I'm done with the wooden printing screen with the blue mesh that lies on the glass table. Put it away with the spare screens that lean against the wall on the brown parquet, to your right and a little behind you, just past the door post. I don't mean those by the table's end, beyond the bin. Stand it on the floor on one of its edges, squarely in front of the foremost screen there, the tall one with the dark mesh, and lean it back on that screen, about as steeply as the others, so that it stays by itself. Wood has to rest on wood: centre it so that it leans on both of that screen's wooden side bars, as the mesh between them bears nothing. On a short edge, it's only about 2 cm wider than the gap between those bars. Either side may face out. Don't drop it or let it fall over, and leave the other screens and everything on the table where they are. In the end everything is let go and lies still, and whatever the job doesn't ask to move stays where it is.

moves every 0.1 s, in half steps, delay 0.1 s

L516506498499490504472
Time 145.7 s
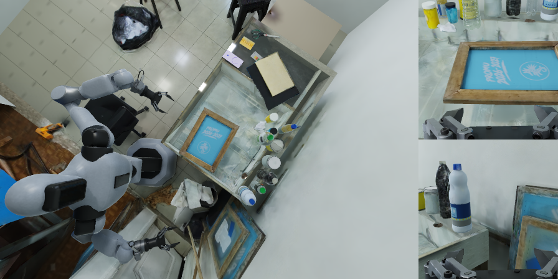C586 R453760124595524518518500402090e297773125 L435762320572556460455495411090e295732326

L531512496499480506473
L550520479497472508481e518454531
L563528473496462512500e531404553
L554546465497460520500
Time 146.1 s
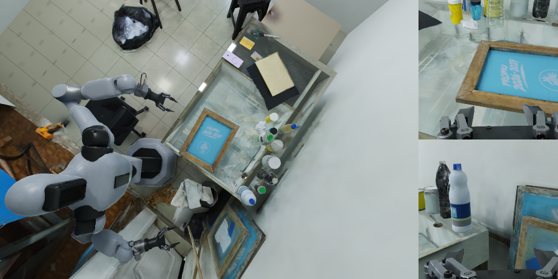C586 R453760124595524518518500402090e297773125 L444764320577558474473492404063e298729330

L550546459497458520500
L547546452497456518500e608468574
L548544448497454518500e642462581
L541550443495452520500e674462580
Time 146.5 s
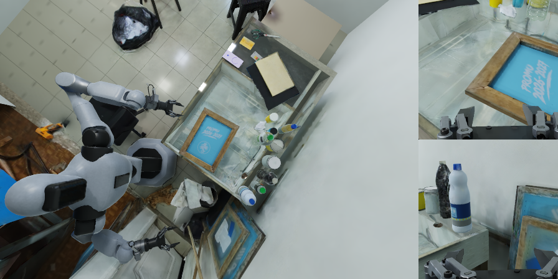C586 R453760124595524518518500402090e297773125 L455771316576565496504489401063e314719342

L537554443495452521500e704466568
L529552440497454522500e718468546
L528544445497460518500
L527540453498460516500
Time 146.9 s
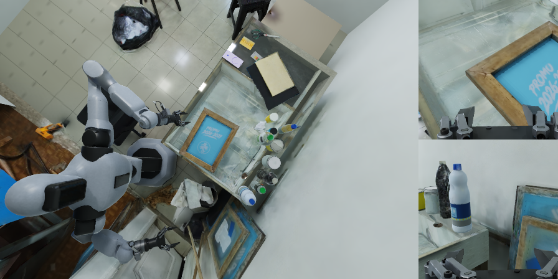C586 R453760124595524518518500402090e297773125 L461780305563575518541488409063e352712353

L524540457498456516500
L522540459498456514500
L520542462498458514500
L515540464498456514500
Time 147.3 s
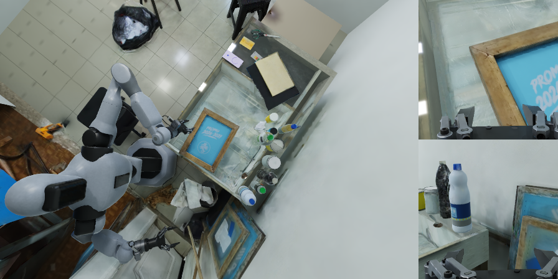C586 R453760124595524518518500402090e297773125 L465788296546582534568492428063e389706346

L513540469498454514500e621442419
L517532480503468508500
L511538479501478506500
L500536484499488506500
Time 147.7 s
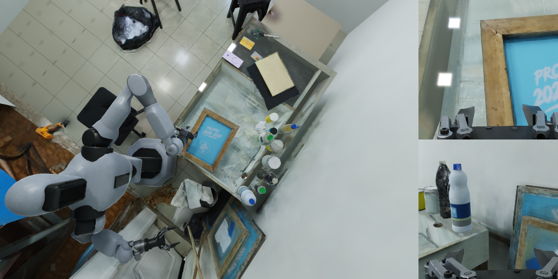C586 R453760124595524518518500402090e297773125 L467796289529586543586497449063e410699333

L502526488
L501514492
L501506496
hold
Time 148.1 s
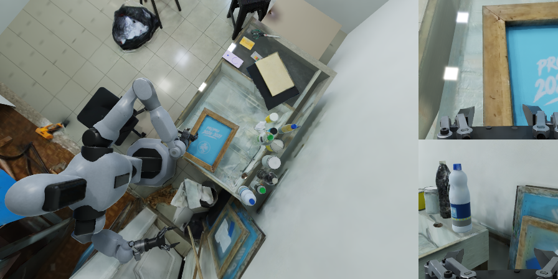C586 R453760124595524518518500402090e297773125 L467801287525586544587499452063e415701330

hold
L502504500
L502508500
L500510500
L500510500
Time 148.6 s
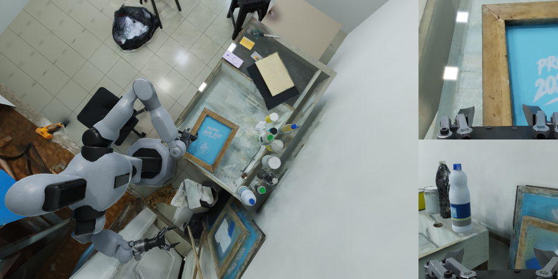C586 R453760124595524518518500402090e297773125 L467802287526586543588498452063e415701330

L500510500
L500510500
L500510502
L500512502
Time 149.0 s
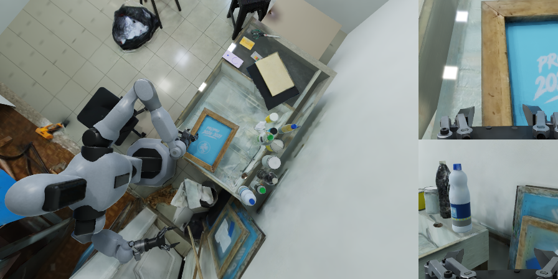C586 R453760124595524518518500402090e297773125 L467803286526586543587498452063e415702329

L500508502
L500508502
L502510502
L500512502
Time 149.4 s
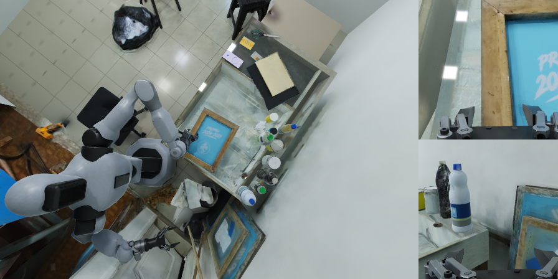C586 R453760124595524518518500402090e297773125 L467805286526586543587498452063e416703329

L500510502
L500510500
L500510502
L500508502
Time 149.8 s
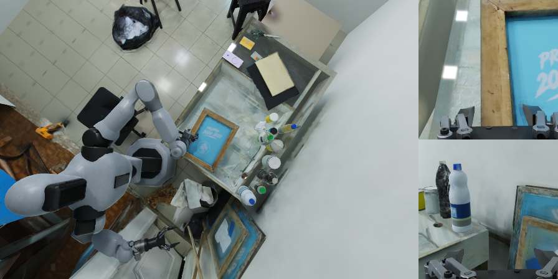C586 R453760124595524518518500402090e297773125 L467807286526586543587498452063e416704329

L500506502
L500508502
L500510502
L500510502
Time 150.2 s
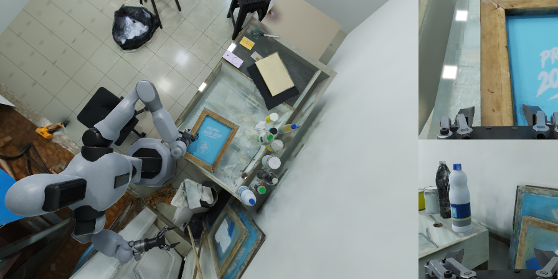C586 R453760124595524518518500402090e297773125 L467808286526586543588498452063e416704329

L500500500
L500500500
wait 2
L500498500
hold
L500498500500500500460
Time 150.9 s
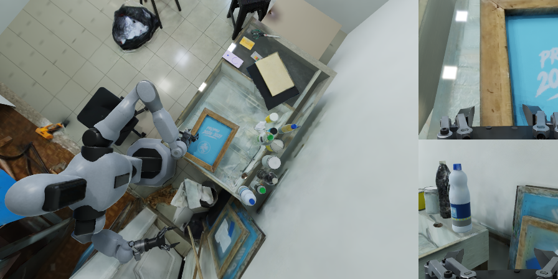C586 R453760124595524518518500402090e297773125 L468808286526586543588498452063e416704328

L500498500500500498460
L498498500500500500460
L498500500500500500460
L500500500500500500460
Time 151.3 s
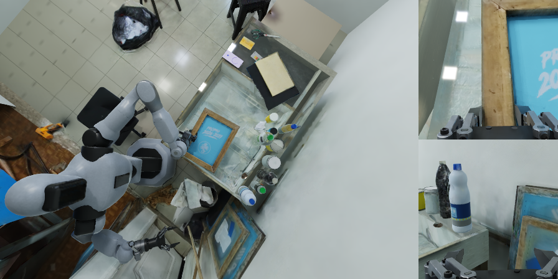C586 R453760124595524518518500402090e297773125 L468807286526586544588498452041e416704328

L500500500500500500460
hold
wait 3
R492504503494500499462 L498492500
R485506506488498496462 L498482500
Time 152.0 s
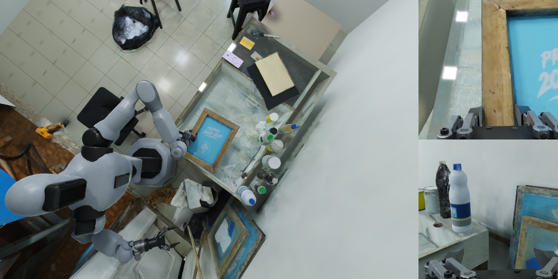C586 R453760124595524517518499402085e296772126 L468807286526586544588498452041e416704329

R465516517477496493472e437448515 L498462502500504500490
R448524523465496489491e416434532 L501446504498508498490
R439534530463496491500 L510444512499520496490
R441532530463496491500 L516450516499534496490
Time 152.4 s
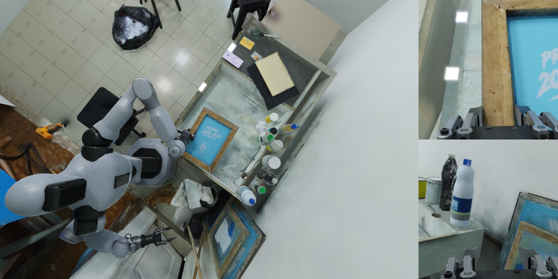C586 R445763127597520515519478404052e285763131 L466801288526587542585500447041e412701331

R441530530463494491500 L518454513499542496490
R441528530465494491500 L517456507499544496490
R441530528465496491500 L520458487499546496490
R442528526463496489500e453422546 L520462473499546496490
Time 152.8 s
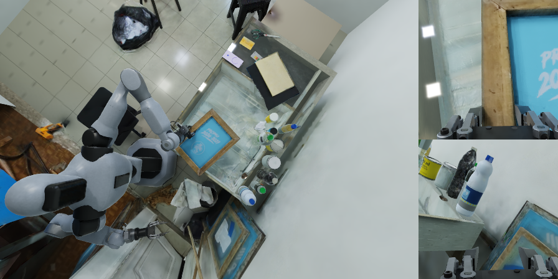C586 R434768132598516513520450416052e272752144 L468793290538587532565500424041e401699340

R444528526463496489500e459418532 L521466451499546496490
R441536528465496493500 L521470438499546496490
R442534526465496491500 L525474415499546496490e516474486
R442532522465498489500e481448550 L527476399499546496490e536468473
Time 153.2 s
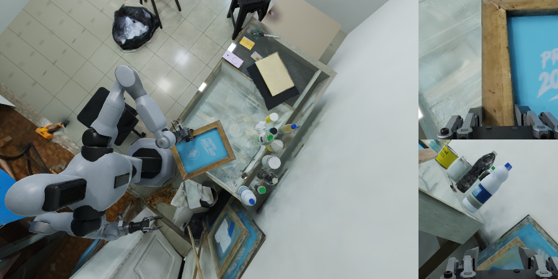C586 R422772138599511513517426435052e265739155 L470789280546587517536499407041e398698341

R443532520465498491500e484448540 L526480380499546496490
R439534528465494493500 L524484374501542496490
R440530524463496489500 L525486368501540496490
R443532520463498489500e495468534 L528488367498538498490
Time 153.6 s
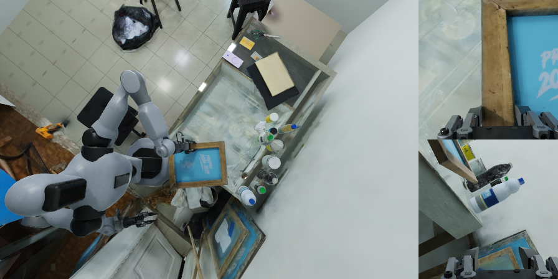C586 R411777144599506514511409459052e262731167 L474787256549587501505499400041e408692333

R443532520465498489500e490456499 L525492368498534498490
R442534526465496491500 L526490366499532496490
R446530522469496491500 L524492366499532496490e563510426
R453526517473498492500e494468475 L522492366496530497490e557514425
